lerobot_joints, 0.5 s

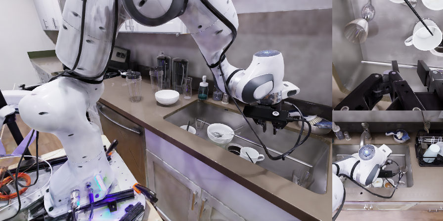R joints -42 30 18 -111 -15 162 -25, 653 -297 79, 36 -12 -93, -15 97 -18, 34. Camera -31 -491 469, 53 72 -46, 80 -60 -1
{"j1.pos": -42.5, "j2.pos": 29.6, "j3.pos": 17.7, "j4.pos": -110.7, "j5.pos": -14.6, "j6.pos": 161.5, "j7.pos": -24.8, "grip.pos": 38}

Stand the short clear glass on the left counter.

{"j1.pos": -39.4, "j2.pos": 55.9, "j3.pos": 11.3, "j4.pos": -81.7, "j5.pos": -16.6, "j6.pos": 158.5, "j7.pos": -27.3, "grip.pos": 39}
